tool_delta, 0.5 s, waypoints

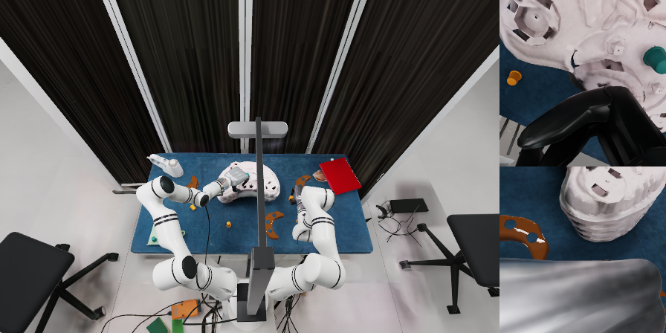R 238 1190 622, -52 81 26, 23 -15 96, 17, tips -13 96 113, -28 114 140, -35 81 101, -52 80 94, -58 82 63. L -25 1113 636, 22 97 -11, 70 -8 71, 26, tips 8 93 121, 24 115 145, 29 81 92, 42 77 76, 60 72 74. Camera 1278, 2 83 56, 100 -2 0

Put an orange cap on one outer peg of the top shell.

R597523496518505470483t500500500 L471403532497498506510t500500501i500501500
